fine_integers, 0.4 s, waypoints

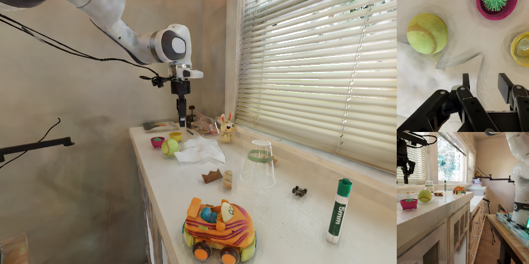R 653 129 103, -2 -3 -100, 57 82 -3, 41. Camera 185 -462 281, 66 70 -28, 73 -69 -1
65344,12934,10308,-9380,-29916,494,4100

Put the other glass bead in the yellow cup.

57227,607,10348,-970,-31366,1,4121
